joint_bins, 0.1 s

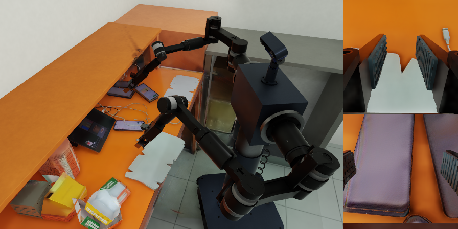R joints 0 22 -91 57 57 47, 709 -519 41, 68 -21 -71, -26 -96 3, 83. L joints -15 76 -74 97 -70 142, 615 30 101, 52 -24 -82, -41 -91 0, 32. Torso joints 162. Base. Camera 537 808 945, -7 -75 -66, -100 9 0

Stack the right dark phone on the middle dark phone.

128 116 128 134 121 110 255 128 128 128 128 128 128 102 128 128 128 128
